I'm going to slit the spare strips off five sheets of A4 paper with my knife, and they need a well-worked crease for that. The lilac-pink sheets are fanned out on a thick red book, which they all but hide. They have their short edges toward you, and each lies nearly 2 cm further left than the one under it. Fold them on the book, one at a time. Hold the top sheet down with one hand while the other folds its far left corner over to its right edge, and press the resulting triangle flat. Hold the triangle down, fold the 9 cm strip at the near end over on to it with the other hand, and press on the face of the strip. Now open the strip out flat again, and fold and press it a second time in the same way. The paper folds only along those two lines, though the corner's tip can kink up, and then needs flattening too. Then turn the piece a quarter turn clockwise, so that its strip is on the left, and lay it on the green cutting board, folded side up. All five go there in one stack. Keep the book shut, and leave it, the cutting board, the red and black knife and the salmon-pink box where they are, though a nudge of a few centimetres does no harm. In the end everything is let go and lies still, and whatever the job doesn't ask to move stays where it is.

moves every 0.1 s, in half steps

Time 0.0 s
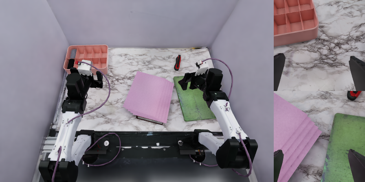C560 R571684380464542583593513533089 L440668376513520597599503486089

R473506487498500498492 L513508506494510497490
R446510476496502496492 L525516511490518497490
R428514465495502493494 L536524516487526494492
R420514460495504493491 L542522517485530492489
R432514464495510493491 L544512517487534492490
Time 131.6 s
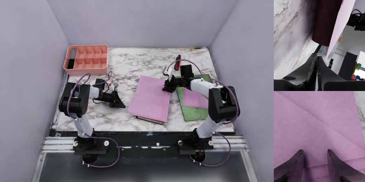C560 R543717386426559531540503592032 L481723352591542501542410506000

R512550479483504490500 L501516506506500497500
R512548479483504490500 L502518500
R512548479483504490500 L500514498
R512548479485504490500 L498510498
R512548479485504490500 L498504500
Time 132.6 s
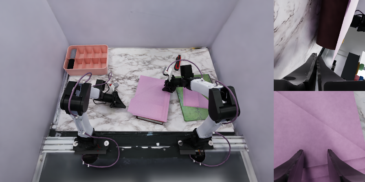C560 R543717386426559531540503592032 L482725353591541502541409502000

R512548479485504490500
R512548479485504490500
R512548479483504490500
R512548479483504490500
R512550479483504490500 L527502493
R512548479485504490500 L552506488
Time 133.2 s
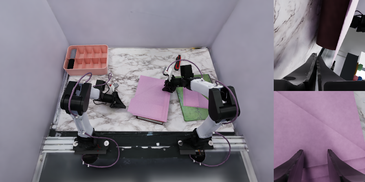C560 R543717386426559531540503592032 L483726351591541502540409504000

R512550479483504490500 L550502490
R512548479483504490500 L534496504
R512548479483504490500 L509490523507494505500
R512550479483504490500 L497490526507492505500
R512550479483504490500 L495480522507494507500
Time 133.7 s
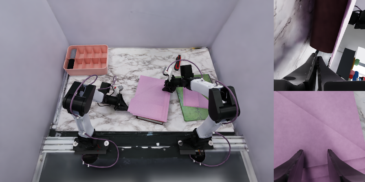C560 R543717386426559531540503592032 L489726348592539498539408505000

R512548479485504490500 L495470522507494507500
R512548479485504490500 L495456522509494507500
R512550479483504490500 L497448524509494505500
R512548479483504490500 L504440533509494507500
R512548479483504490500 L510434537507494507500
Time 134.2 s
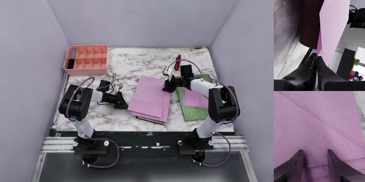C560 R543717386426559531540503592032 L489719349592539499539408504000

R512550479483504490500 L518434548505494509500
R512550479483504490500 L524434555505494509500
R512548479483504490500 L529444564503492510500
R512548479483504490500 L530454568503492510500
R512548479483504490500 L530472572503490512500
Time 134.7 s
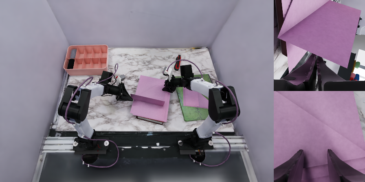C560 R543717386426559531540503592032 L494708359592539501539408502000

R512548479483504490500 L530492574501490512500
R512548479483504490500 L536514569498490514500
R512548479483504490500 L541524565499490512500
R512550479483504490500 L561520549503490523500
R512550479483504490500 L578510539508490531500
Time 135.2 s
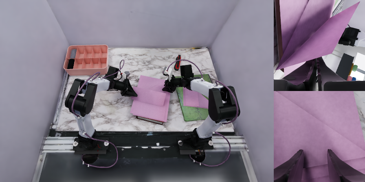C560 R543717386426559531540503592032 L500711366590543500543410507000

R512548479483504490500 L567498532513490530500
R512548479483504490500 L569498530512488534500
R512548479483504490500 L565510530508482539500
R512550479483504490500 L547512532506482537500
R512548479483504490500 L559512527506484539500
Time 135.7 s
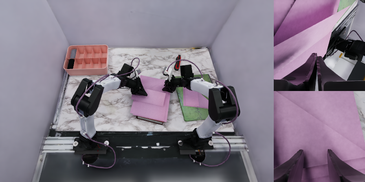C560 R543717386426559531540503592032 L516710367581558502558419503000

R512548479483504490500 L561514525505484543500
R512548479483504490500 L547514528506484537500
R512550479483504490500 L525528523502486530500
R512548479483504490500 L498546518499486524500
R512548479483504490500 L487550525498486520500
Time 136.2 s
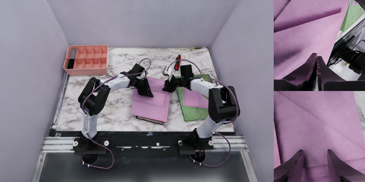C560 R543717386426559531540503592032 L525714367572569503569428504000

R512548479483504490500 L491546527498490516500
R512548479483504490500 L485542522500490518500
R512548479483504490500 L480538518500490520500
R512550479483504490500 L476536517501492522500
R512548479483504490500 L476536517501492522500
